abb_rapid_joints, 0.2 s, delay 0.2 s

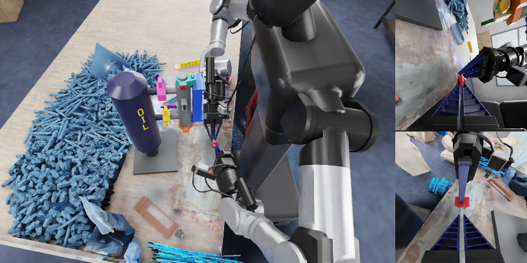R joints -38 -64 76 -128 -60 19 -135, 190 16 101, 1 84 -55, 94 18 30, 9. L joints -19 73 -72 -113 5 -26 -6, 182 55 109, 20 -93 -29, -22 -33 92, 6. Camera 278 469 887, -3 -53 -85, -100 5 0
T_ROB_R: MoveAbsJ [-37.7,-64.0,75.8,-127.9,-60.1,18.8,-135.0], vmax, fine, tool0;
T_ROB_R: g_MoveTo 9.3;
T_ROB_L: MoveAbsJ [-19.0,72.6,-72.5,-113.5,5.1,-26.3,-6.2], vmax, fine, tool0;
T_ROB_L: g_MoveTo 6.3;

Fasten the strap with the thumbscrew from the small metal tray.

T_ROB_R: MoveAbsJ [-37.7,-63.8,75.6,-128.0,-59.7,19.0,-134.6], vmax, fine, tool0;
T_ROB_R: g_MoveTo 22.0;
T_ROB_L: MoveAbsJ [-19.0,72.5,-72.5,-113.5,5.1,-26.3,-6.2], vmax, fine, tool0;
T_ROB_L: g_MoveTo 0.0;
